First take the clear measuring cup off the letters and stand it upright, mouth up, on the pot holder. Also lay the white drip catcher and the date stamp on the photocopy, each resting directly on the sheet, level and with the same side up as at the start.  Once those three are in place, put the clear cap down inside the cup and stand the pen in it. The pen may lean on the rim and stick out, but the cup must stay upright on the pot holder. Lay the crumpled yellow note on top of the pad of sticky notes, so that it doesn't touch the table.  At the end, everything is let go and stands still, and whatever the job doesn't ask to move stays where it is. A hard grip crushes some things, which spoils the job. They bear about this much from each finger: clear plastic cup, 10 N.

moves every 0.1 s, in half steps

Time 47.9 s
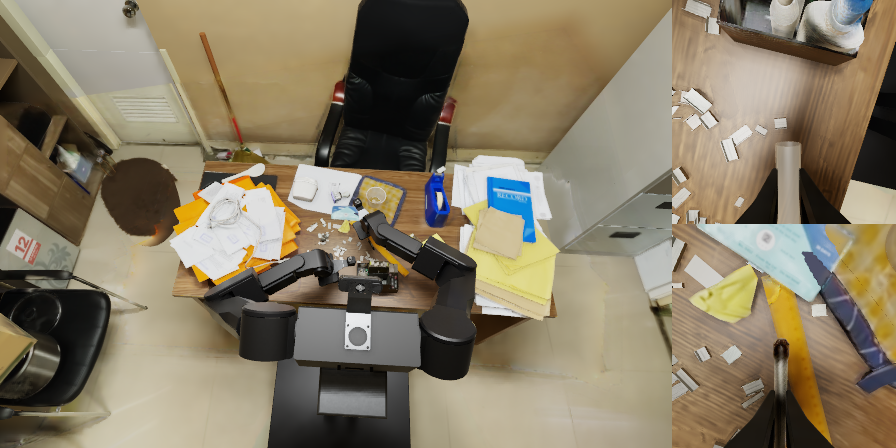C563 R535816410487594531589497545006e606765353 L507815364530595506522499402013e418779336

R575366516556508525500 L543406588517476485500
R603386506560510527500 L562430599513468479500
R628424489554512525500 L575446612513462475500e565502554
R631438484551512523500 L568452630515460479500e566492562
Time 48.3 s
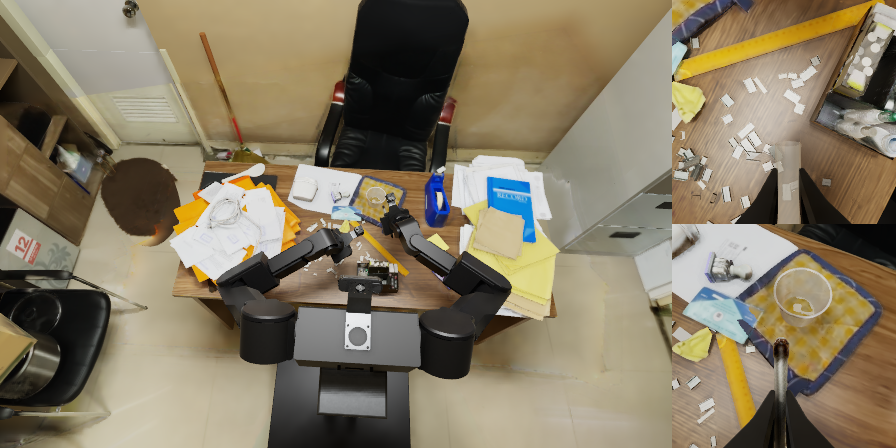C563 R555796414476569569593497535006e627763337 L518800385540588524545504411013e427777347

R612444489543510520500 L558466631513464485500
R594452491533510516500 L569480622509466481500
R560464492523506511500 L568490628507468484500
R535478490512502507500 L560494637505468486500
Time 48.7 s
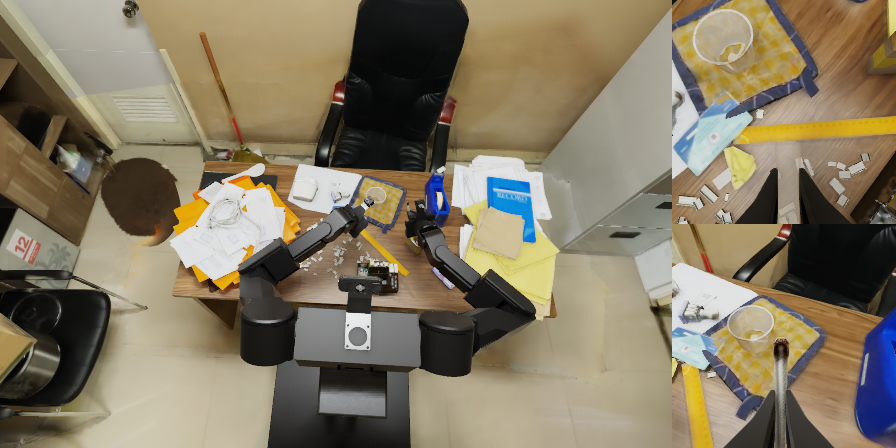C563 R572789414475549584596498529006e638761321 L532795410544580541565504424013e443775357

R516484495506500504500 L554508639505470490500
R508488496 L554520635504474492500
R502488496 L552532629500476492500
R502488496 L550536629500478494500
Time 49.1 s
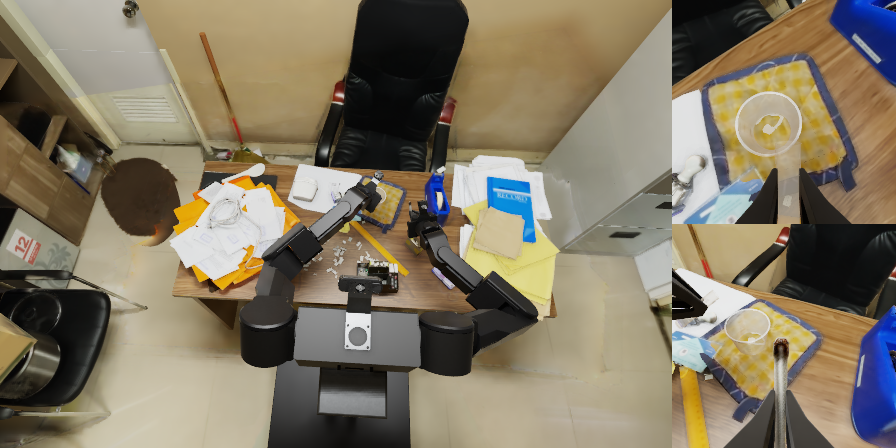C563 R573788413475548584596498529006e639760320 L545797437543573552576501435013e460770365

R502488496 L534556600498482496500
R502488496 L520574569496486498500
R502490498 L502600530494492502500
R502494500 L491608511492494504500
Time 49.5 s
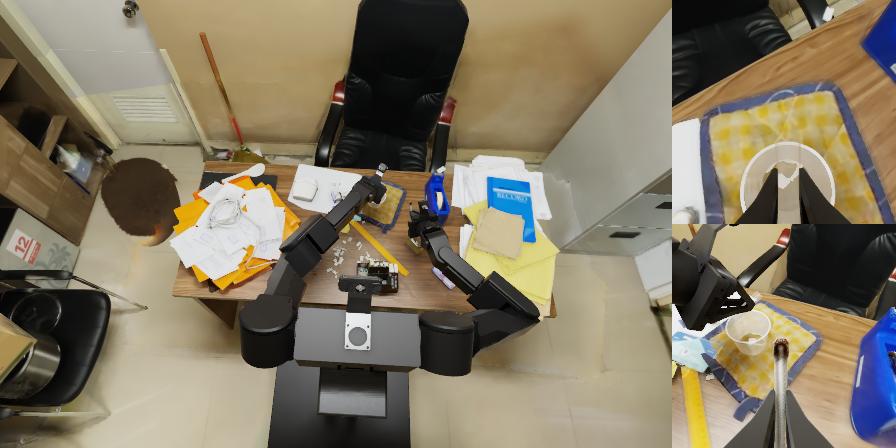C563 R573787413475547584596499529006e639760319 L549808450541571557581500441013e473765369

R500496500 L494580498494496502500
L499560490494498502500
L505534488
L505522488
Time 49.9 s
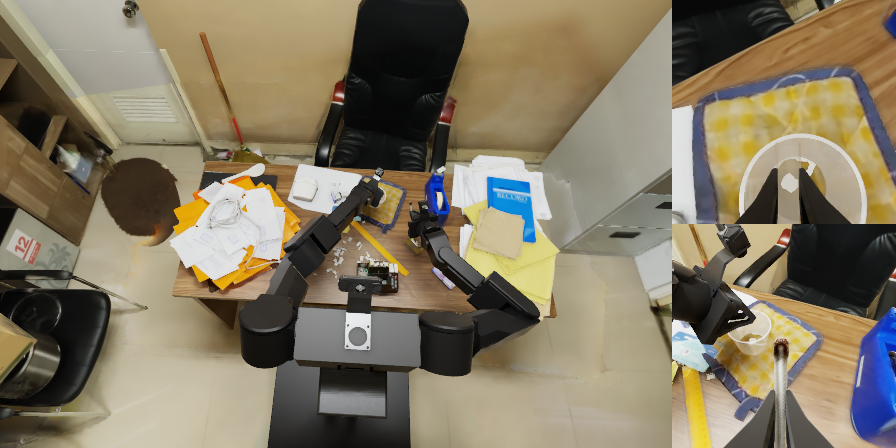C563 R573787413475547584596499529006e640760319 L548816451540572556582500442013e476765369

L507514490
L507512490
L508508492
L504508494
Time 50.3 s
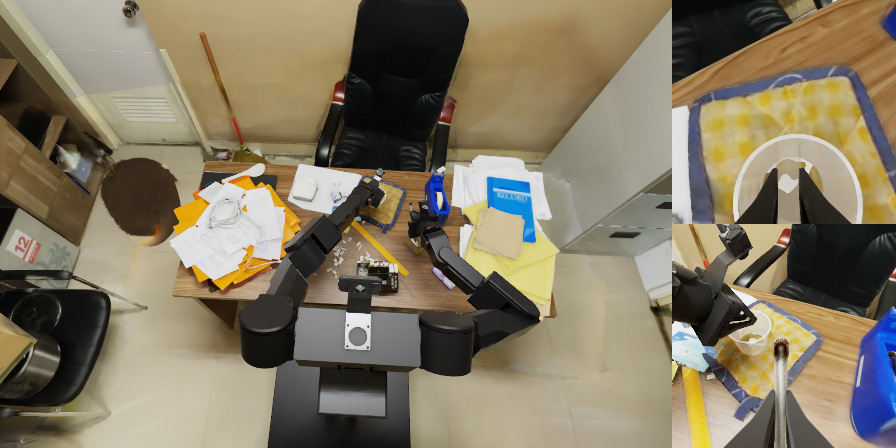C563 R573787413475547584596499529006e640760319 L549816451540572556581500442013e476765369

L502508494
L500508494
L500506494
L502504496
